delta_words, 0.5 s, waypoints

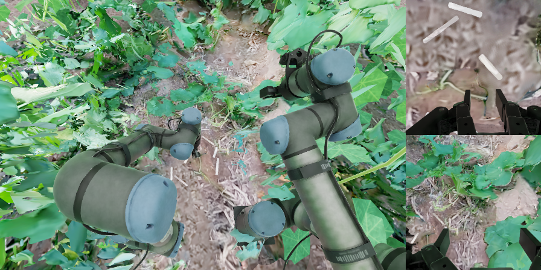R 266 575 478, -4 88 47, 100 1 6, 88. L -40 955 427, -2 100 -6, -39 4 92, 35. Camera 1038, 1 87 49, 100 -1 0

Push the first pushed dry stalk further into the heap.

L right 5 down 25 near 8 tipaway 2 cw 22 tipright 3 close 1
